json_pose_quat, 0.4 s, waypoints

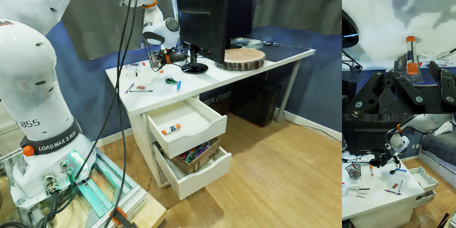R 738 310 104, 37 65 -67, -86 50 0, 62. Camera -33 -487 432, 58 59 -57, 66 -74 -9
{"arm": {"position": [0.738, 0.310, 0.104], "rotation": [0.353, -0.454, 0.792, 0.205], "gripper": 0.062}}

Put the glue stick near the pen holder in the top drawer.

{"arm": {"position": [0.764, 0.368, 0.051], "gripper": 0.061}}
